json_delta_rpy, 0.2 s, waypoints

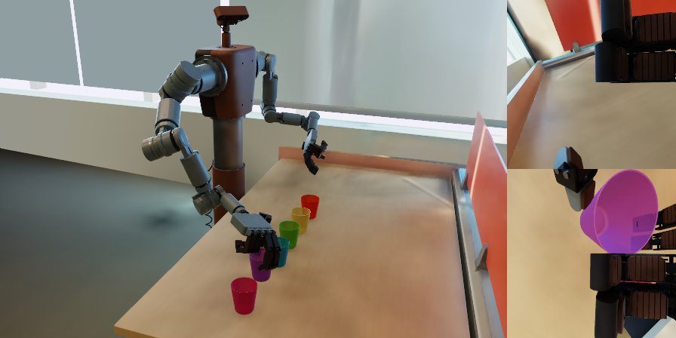R 437 -666 91, -12 -8 -99, -52 85 -1, 64, tips -67 -65 112, -90 -144 119, -65 -152 116, -14 -82 62, 6 -92 53. L 362 368 87, 83 32 -46, 31 -95 -11, 146, tips -81 47 121, -118 210 87, -92 222 83, -12 83 61, 8 92 53. Base. Head -31 54. Camera 899 -1810 842, -37 86 -34, 92 39 0

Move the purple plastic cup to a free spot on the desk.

{"right": {"position": {"x": 0.3, "y": -0.5, "z": -11.6}, "rotation": {"roll": 0.0, "pitch": 0.0, "yaw": -0.1}, "grip": 0.25, "thumb": {"thumb_x": -0.5, "thumb_y": -0.3, "thumb_z": 0.0}, "middle": {"middle_x": 0.1, "middle_y": 0.1, "middle_z": 0.0}, "little": {"little_x": 0.0, "little_y": 0.0, "little_z": -0.1}}, "left": {"position": {"x": 0.1, "y": 0.0, "z": 0.1}, "rotation": {"roll": 0.0, "pitch": 0.1, "yaw": 0.0}, "thumb": {"thumb_x": 0.7, "thumb_y": -0.5, "thumb_z": 0.0}, "index": {"index_x": -0.2, "index_y": 0.4, "index_z": -0.5}, "middle": {"middle_x": -0.2, "middle_y": 0.4, "middle_z": -0.5}}, "head": {"pan": 0.1, "tilt": -0.1}}
